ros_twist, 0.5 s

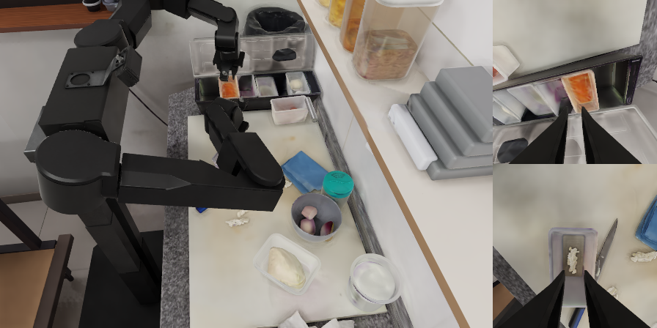R 315 141 124, 13 20 -97, 83 -55 0, 26. L 330 415 180, 4 17 -98, -96 27 0, 19. Camera 266 -625 922, 7 64 -77, 99 -12 0

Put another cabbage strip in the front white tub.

right_twist: {linear: {x: 0.000, y: -0.001, z: -0.003}, angular: {x: 0.00, y: 0.01, z: 0.00}}
right_gripper: {position: 0.025}
left_twist: {linear: {x: 0.000, y: 0.000, z: 0.000}, angular: {x: 0.00, y: 0.00, z: 0.00}}
left_gripper: {position: 0.020}
